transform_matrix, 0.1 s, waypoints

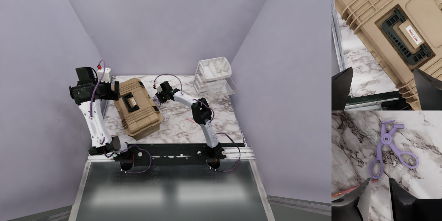R 447 67 53, 43 52 -74, 78 -63 1, 24. L 269 339 371, 70 -12 -71, -17 -99 0, 86. Camera -173 42 953, 49 -2 -87, -2 -100 1
right matrix: 0.459 0.779 0.427 0.447 0.583 -0.626 0.518 0.067 0.671 0.011 -0.742 0.053; gripper: 0.024
left matrix: 0.697 -0.168 0.697 0.269 -0.120 -0.986 -0.117 0.339 0.707 -0.002 -0.707 0.371; gripper: 0.086

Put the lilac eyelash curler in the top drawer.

right matrix: 0.461 0.771 0.439 0.451 0.577 -0.637 0.511 0.080 0.674 0.018 -0.739 0.047
left matrix: 0.697 -0.167 0.697 0.268 -0.121 -0.986 -0.115 0.339 0.706 -0.004 -0.708 0.371; gripper: 0.087
